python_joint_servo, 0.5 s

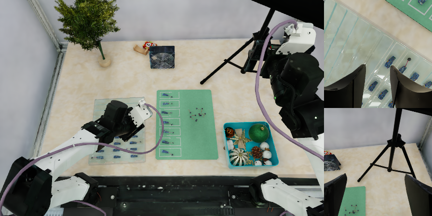R joints 21 56 78 -28 24 4, 315 -265 424, 99 -7 -11, -8 -100 -4, 86. L joints -30 67 33 -15 6 27, 252 157 75, 51 -42 -75, -79 -57 -22, 39. Camera -155 16 959, 49 2 -87, 0 -100 -2
right.servo_j([0.358, 0.981, 1.364, -0.481, 0.425, 0.076])
right.gripper.move(0.086)
left.servo_j([-0.529, 1.170, 0.581, -0.254, 0.099, 0.466])
left.gripper.move(0.039)

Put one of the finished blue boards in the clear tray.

left.servo_j([-0.768, 1.321, 0.775, -0.472, 0.050, 0.491])
left.gripper.move(0.038)
